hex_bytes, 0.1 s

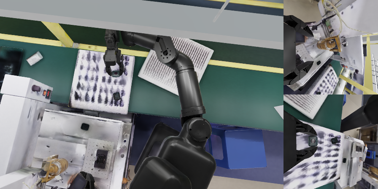R -145 1075 284, 2 83 -56, -100 1 -3, 45. L -309 950 -244, -62 60 50, 62 -2 79, 94. Camera 1158, 0 99 15, 100 0 0

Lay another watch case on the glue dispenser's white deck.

8F284E7C1800800800B33800800800800800800000
